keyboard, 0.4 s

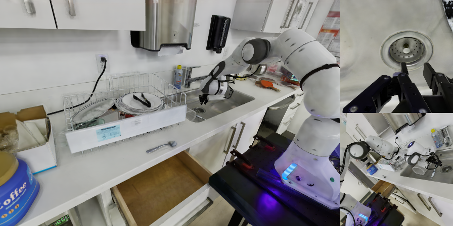R 317 589 1201, -11 92 37, -96 0 -29, 31. Camera 675, 4 50 86, 100 -7 0

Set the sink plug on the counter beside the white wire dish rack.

> a1 r1 x1
